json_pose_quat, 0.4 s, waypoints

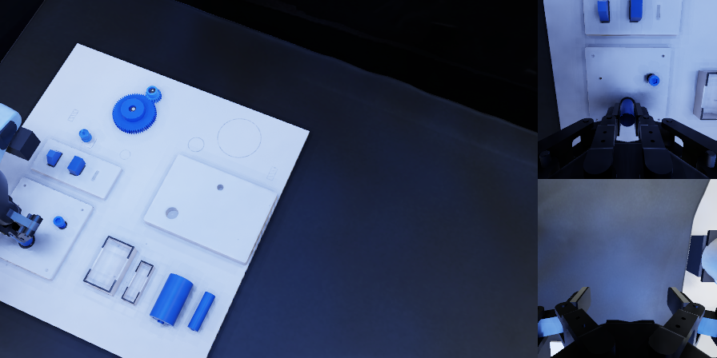R 322 -254 298, -3 0 -100, -100 0 3, 85. L 320 368 62, 0 -1 -100, -7 -100 1, 15. Camera 196 -13 787, 37 13 -92, 33 -94 0
{"right": {"position": [0.322, -0.254, 0.298], "rotation": [0.011, 0.707, -0.707, -0.011], "gripper": 0.085}, "left": {"position": [0.320, 0.368, 0.062], "rotation": [0.004, 0.999, -0.034, 0.001], "gripper": 0.015}}

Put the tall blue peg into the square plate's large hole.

{"left": {"position": [0.320, 0.367, 0.059], "rotation": [0.002, 0.999, -0.034, -0.002], "gripper": 0.000}}
